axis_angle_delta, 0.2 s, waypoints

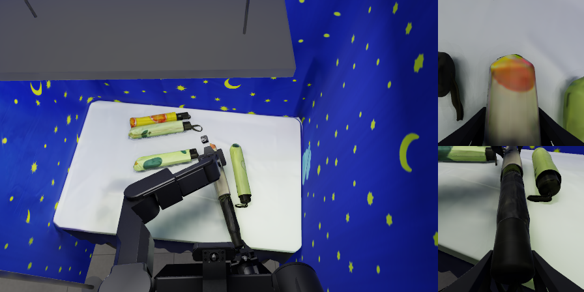R 194 -93 32, 91 21 -36, 23 -97 0, 40. L 551 -8 38, 54 -7 -84, 22 -95 22, 52. Camera -7 2 1287, 44 -3 -90, -3 -100 1

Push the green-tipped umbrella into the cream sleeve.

right position: 3.0 0.8 -0.3; rotation: 0.15 -0.99 -0.06 0.4; gripper: 0.0
left position: 0.0 0.2 -0.1; rotation: 0.00 0.70 0.71 0.2; gripper: 4.8
